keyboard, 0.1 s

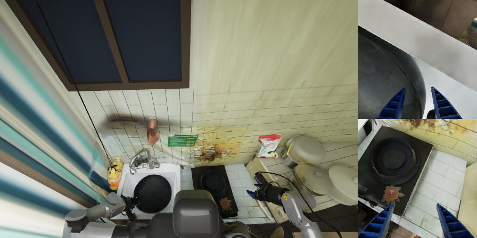R 420 981 319, -27 83 48, 87 0 49, 64. L -363 1261 302, 16 97 18, -85 23 -47, 39. Camera 1337, -2 73 68, 100 3 0

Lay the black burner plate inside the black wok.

R> a3 f13 w8 k1 q5 l1 x1 L> d2 r17 i1 l1
